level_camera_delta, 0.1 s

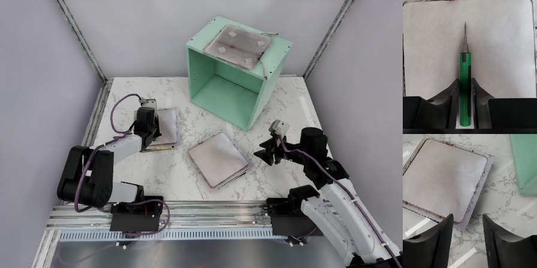R 215 680 340, -75 41 52, 57 1 82, 39. L -218 780 494, -6 65 76, 100 2 6, 16. Camera 838, 0 86 51, 100 0 0

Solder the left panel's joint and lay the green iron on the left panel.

R500500500500500500501 L502495514508497498484
